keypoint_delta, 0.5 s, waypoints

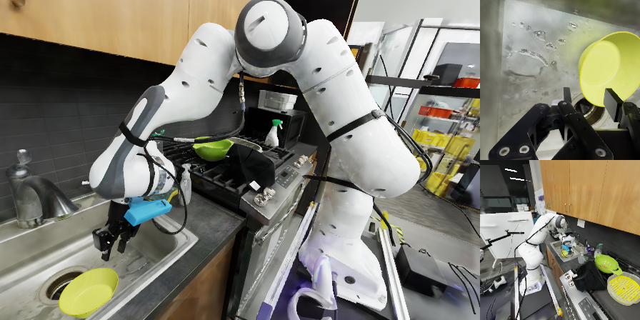R -299 504 419, -15 95 -26, -36 -30 -88, 44. Camera 607, 5 37 93, 99 -14 0

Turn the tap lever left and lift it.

R556322523461493541465505536
